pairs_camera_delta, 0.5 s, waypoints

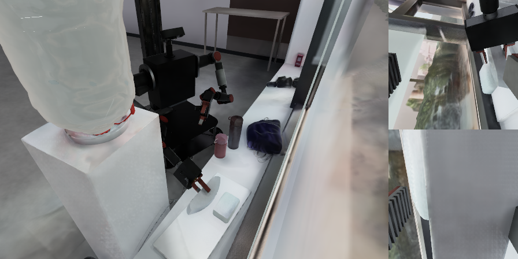R 46 279 937, 70 70 -15, -37 53 76, 57. L 39 -64 1097, -25 61 -75, -13 75 65, 69. Camera 1239, 0 -80 -60

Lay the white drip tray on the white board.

R: position x=-24 y=-6 z=+14 rotation rx=-0.1 ry=+0.1 rz=+0.0 grip=-1 | L: position x=+0 y=+0 z=+0 rotation rx=+0.1 ry=+0.0 rz=+0.0 grip=+1
